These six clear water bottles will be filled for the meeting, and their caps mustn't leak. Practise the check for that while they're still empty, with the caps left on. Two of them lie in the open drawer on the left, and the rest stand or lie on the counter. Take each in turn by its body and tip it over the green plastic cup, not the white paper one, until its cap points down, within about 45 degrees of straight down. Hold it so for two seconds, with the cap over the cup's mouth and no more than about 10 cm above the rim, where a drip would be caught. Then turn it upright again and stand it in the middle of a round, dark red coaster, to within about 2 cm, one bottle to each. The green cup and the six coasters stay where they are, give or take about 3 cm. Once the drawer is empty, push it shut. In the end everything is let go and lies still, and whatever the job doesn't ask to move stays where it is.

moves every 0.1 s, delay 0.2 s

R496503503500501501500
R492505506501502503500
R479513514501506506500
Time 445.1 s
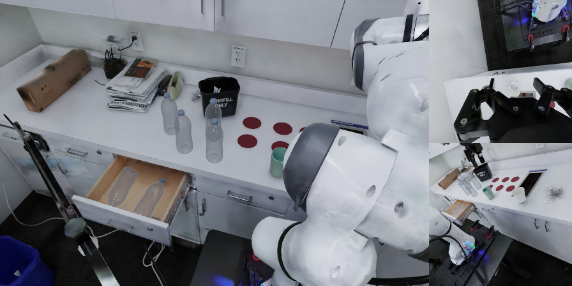C545 R625629375515594469413528541087e547568299

R467519522502510510500
R451527532502515514500
R440532539501518518500
R432536545499521521500
R428538548498522522500
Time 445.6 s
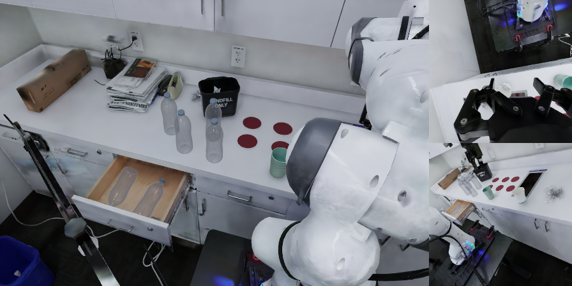C545 R615636382502596471415517549087e549568302

R427537550496523523500
R427536552495524524500
R428535554493524524500
R430534556493524524500
R431534558491524523500
